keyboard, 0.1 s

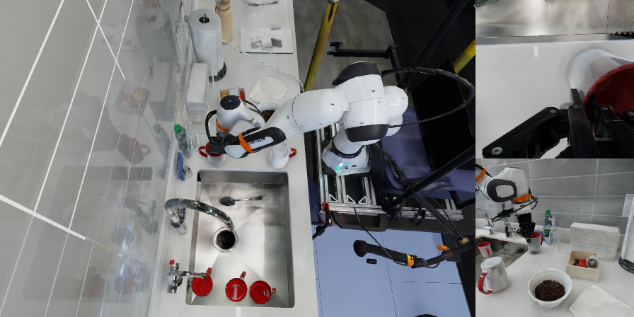R -52 1166 634, -8 100 0, -99 -8 8, 8. Camera 1262, 0 89 45, 100 0 0

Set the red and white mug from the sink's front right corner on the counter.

> x8
